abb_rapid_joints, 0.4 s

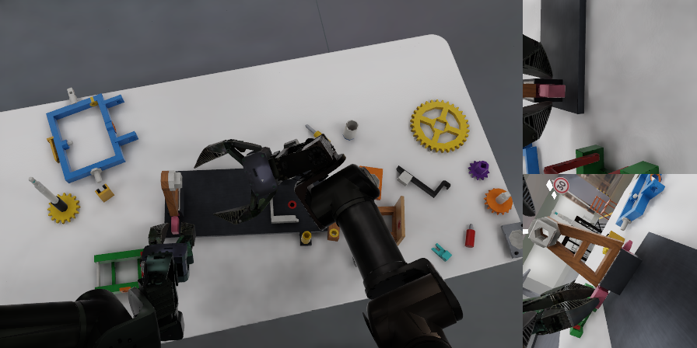R joints -41 -7 19 -42 -169 42 -77, 505 36 133, -3 93 -36, -86 -21 -46, 96. L joints -81 37 -129 -112 -76 22 -58, 479 93 45, 71 -9 -70, 12 99 0, 27. Camera 149 -28 1099, 36 -7 -93, -18 -98 0
T_ROB_R: MoveAbsJ [-40.9,-7.3,18.8,-41.6,-169.0,41.7,-76.6], vmax, fine, tool0;
T_ROB_R: g_MoveTo 95.6;
T_ROB_L: MoveAbsJ [-80.9,37.4,-129.3,-111.5,-76.5,21.6,-58.2], vmax, fine, tool0;
T_ROB_L: g_MoveTo 27.0;

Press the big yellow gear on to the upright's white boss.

T_ROB_L: MoveAbsJ [-82.8,40.2,-130.1,-117.8,-78.2,21.6,-61.8], vmax, fine, tool0;
T_ROB_L: g_MoveTo 28.5;
